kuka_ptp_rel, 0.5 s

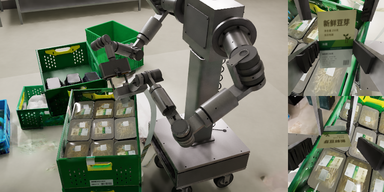R joints 141 -91 -94 -68 38 105 -59, 463 -5 908, -7 68 -73, 100 10 0, 76. L joints 29 66 -18 -96 -65 63 0, 459 41 885, 6 -67 -74, -99 -11 2, 53. Camera 869 1471 1905, -28 -77 -56, -94 34 0

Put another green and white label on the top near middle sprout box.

R: PTP_REL {A1 0.17, A2 2.67, A3 3.65, A4 -13.19, A5 3.79, A6 12.83, A7 5.76}
R: GRIP(75.5)
L: PTP_REL {A1 -1.04, A2 -0.18, A3 0.33, A4 -1.24, A5 6.20, A6 11.06, A7 -22.10}
L: GRIP(47.1)
